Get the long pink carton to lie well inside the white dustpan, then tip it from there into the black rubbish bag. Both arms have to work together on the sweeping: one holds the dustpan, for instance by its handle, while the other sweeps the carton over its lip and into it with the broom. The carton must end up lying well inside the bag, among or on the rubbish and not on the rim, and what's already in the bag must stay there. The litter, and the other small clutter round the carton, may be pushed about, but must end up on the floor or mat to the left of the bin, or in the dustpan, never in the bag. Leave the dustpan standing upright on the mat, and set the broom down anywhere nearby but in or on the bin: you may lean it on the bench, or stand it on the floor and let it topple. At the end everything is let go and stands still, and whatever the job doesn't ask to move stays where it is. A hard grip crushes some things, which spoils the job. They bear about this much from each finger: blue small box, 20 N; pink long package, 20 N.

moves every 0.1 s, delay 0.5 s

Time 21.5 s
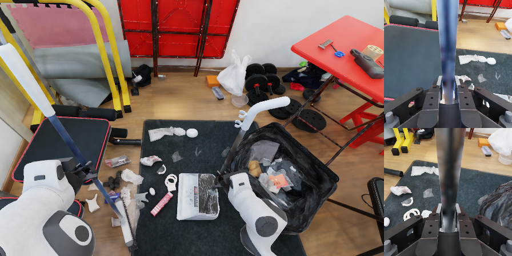C553 R558696334483563576596494526018e634639196 L432644316497566575599491512017e509637183

R504506482 L531488535505516498490
R503507486 L531486537505518498490
R503504490 L525486533505516498490
R503505492 L526486534505517498490
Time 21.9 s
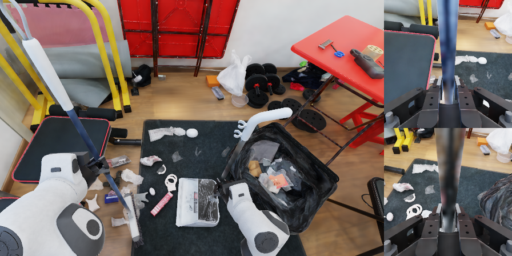C553 R557695325484563576597493525018e639644190 L442643322504565576599490503017e507637182

R502506493 L529485535505519498490
R502507493 L524486529504516498490
R502506493 L527486530504518498490
R503505494 L529485532505520499490
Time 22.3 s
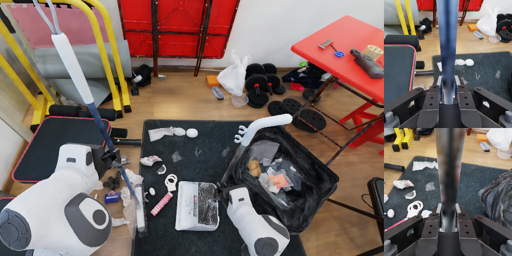C553 R557699322485564575597494524018e641645188 L452642330517561578599489487017e503636184

R503504494e508504498 L522487526504516499490
R503504494e509504499 L522487527504516499490
R503504494 L521487526504516498490
R503504494 L520487524504516498490
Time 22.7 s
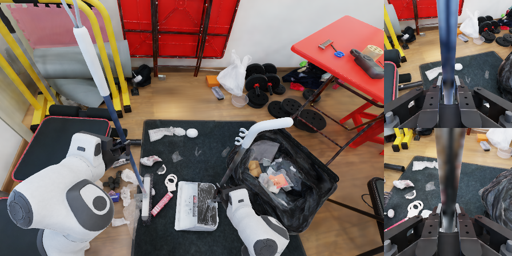C553 R557700321485563576597495524018e641645188 L460641337530556577595489471017e498634188

R502504495 L516494520503513499490
R501503495 L512500517502510499490
R499503496 L509503513501508499490
R499502497 L508503510501507499490
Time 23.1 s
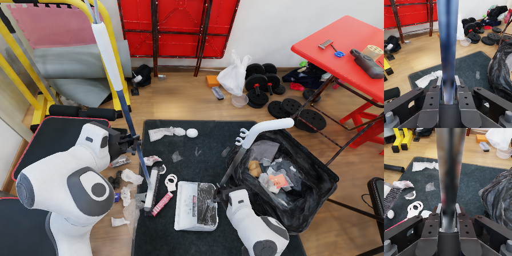C553 R557700321485563576597495523018e641646188 L467639343542552574589491455017e494633193

R499502499 L507501508501506498490
L507501507501505498490
R500502501 L508501507500505498490
R500502501e503497507 L508502507500505498490
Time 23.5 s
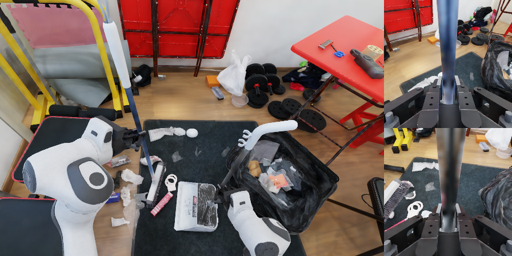C553 R558700320484562577597496523018e642647187 L471640348551550571583493445017e492632198

R500502501e504496507 L508501506500504498490
R500502501 L506499505500503498490
R500502501 L506497503500503498490
L505496502500502498490
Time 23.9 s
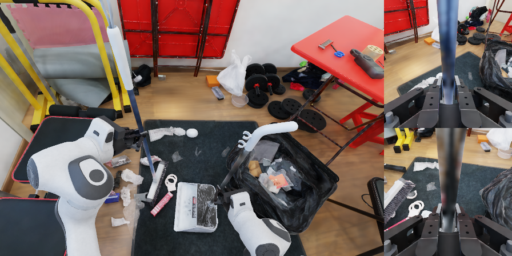C553 R558700319483562576597496524018e643647187 L472643349553549569581494442017e491631200

L505496502
L504496502
L503496502
R500502501 L501497503
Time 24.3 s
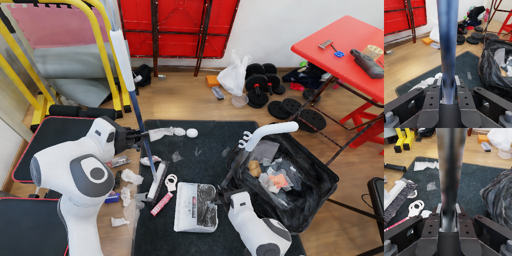C553 R558701319483562576597496525018e645647188 L473644350555548568580494440017e491631201

R501502501 L499497503
R501502501 L499498502
R501502501
R501502501
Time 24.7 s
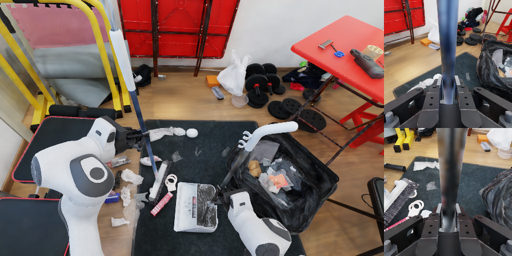C553 R557700319483563576597496525018e645647188 L474644350556547568579493439017e491631201

R501502501
R501502501
R501502501
R501502501 L499516499
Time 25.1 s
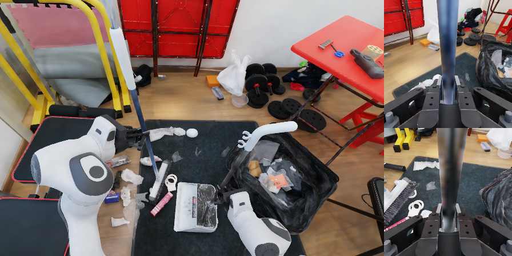C553 R557700319484563576597495524018e645646189 L474643351557547567579493439017e491631202

R501502501 L498530499498499499490
R501502501 L499531499
R501502501 L499524498
R501502501 L499514498
R501502501 L508506493502498500490
R501502501 L516504487502496500490
R501502501 L525504482502493500490
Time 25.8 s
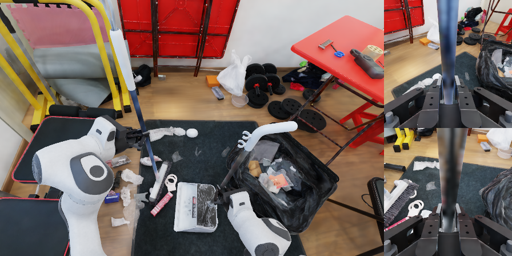C553 R557700320484563576597495524018e645646189 L474646351557548566579491439017e491631203

R501502501 L532504478501490500490
R501502501 L533505476500487500490
R501502501 L530506475499485500490
R501502501 L525508475499484501490
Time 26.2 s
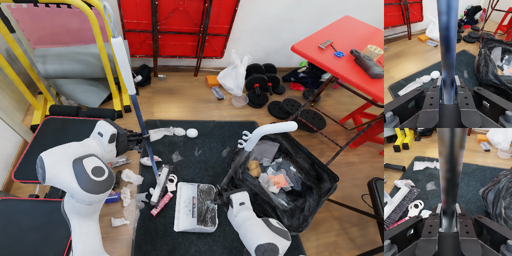C553 R557700320484563576597495524018e645646189 L474650351558549565578489439017e491631202

R501502501 L522510475499483502490
R501502501 L521510475500482503490
R501502501 L521510475500482503490
R501502501 L524508474500482503490
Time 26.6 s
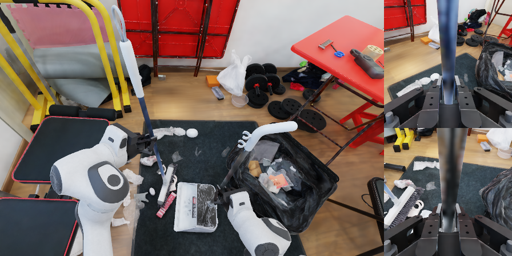C553 R557700320484563576597495524018e645646189 L482649349554547570582489444017e493632195

R501502501 L526507474501483503490
R501502501 L530506475501485503490
R501502501 L533505476502487503490
R501502501 L536506479502489503490
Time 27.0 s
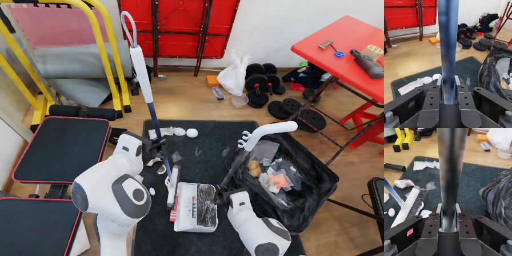C553 R557700320484563576597495524018e645646189 L490649345544547577589488456017e498635185

R501502501 L538507482501491502490
R501502501 L539508486501492502490
R501502501 L538508489500493502490
R501502501 L523509492500493503490
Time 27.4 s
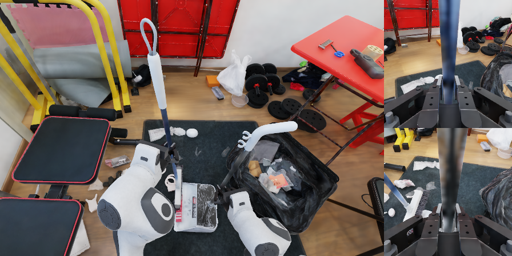C553 R557700320484563576597495524018e645646189 L500648340535546582594488467017e504638177

R501502501 L508509494500494503490
R501502501 L495509496501494503490
L489510497501494503490
L490510497501494503490
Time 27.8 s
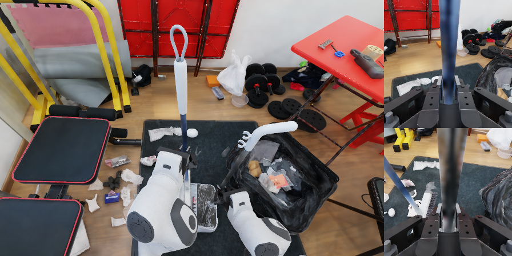C553 R557700320484563576597495524018e645646189 L514646336532544584595488470017e509642172

L491509496501495503490
L476494497500496503490
L461477498500497502490
L448461499
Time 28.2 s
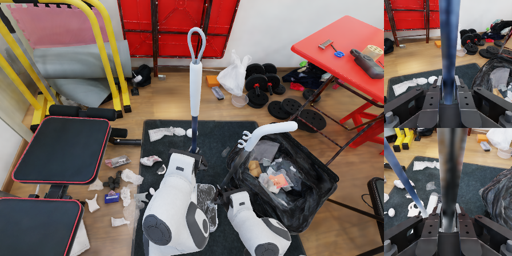C553 R557700320484563576597495524018e645646189 L520646335531545584595488471017e511643170

L441450501
L441445503
L442445507500503501490
L443446510500504502490
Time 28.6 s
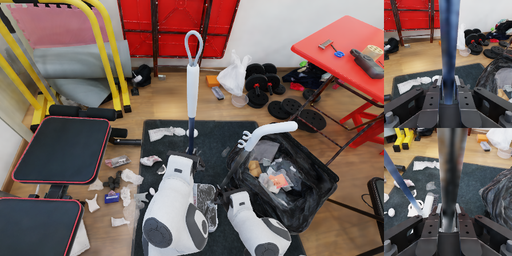C553 R557700320484563576597495524018e645646189 L516647335527545585596490475017e512643170

L442448513500504503490
L459462513500504503490
L476476513499504503490
L491488511499505503490
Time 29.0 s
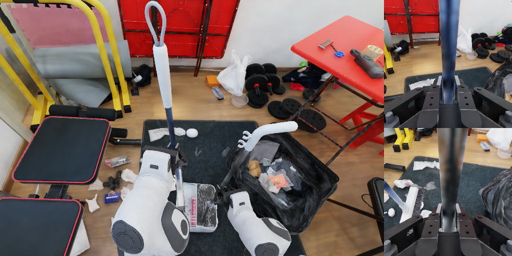C553 R557700320484563576597495524018e645646189 L499635333524544587597489479017e511643171

L499493509499505503490
L499494506499504503490
L499494505500504503490
L498494504500503502490
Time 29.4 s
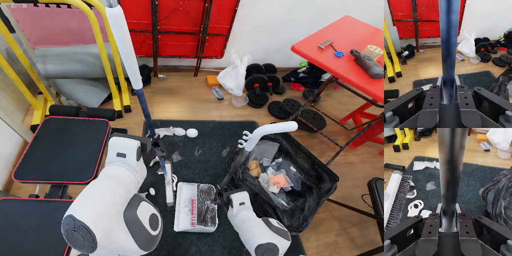C553 R557700320484563576597495524018e645646189 L484623334523543587597489479017e508639176

L497496503
L498498502
hold
hold
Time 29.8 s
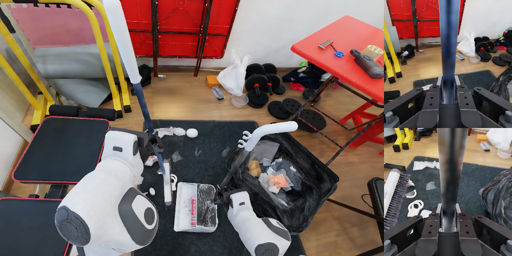C553 R557700320484563576597495524018e645646189 L483621336525545586597489478017e507638179

L502501499
L502501498
L502501498
L502501498
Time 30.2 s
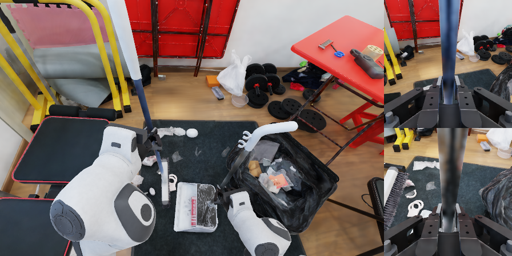C553 R557700320484563576597495524018e645646189 L482620337526545586597491476017e506637181

L501501498
L501501498
L501501498
L501501498
R512493503500501503490 L493504495499498500490
R524485505500501506490 L485508491498496499490
R533474505501500509490 L478512488496494499490
R537461504502499511490 L473514486495492499490
R528445500504499511490 L473514486495491499490
R516432495505499511490 L475513486495491498490
R506427492506498510490 L479512487495492498490
